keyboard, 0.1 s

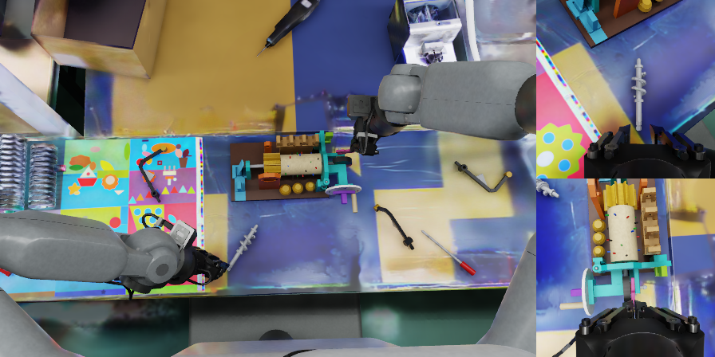R 192 1001 341, -13 99 0, 1 0 100, 4. L -105 1065 93, 34 94 8, 82 -25 -51, 29. Camera 1135, 0 96 26, 100 0 0

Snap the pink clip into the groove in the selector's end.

R> d6 f5 w9 q1 l1 x4
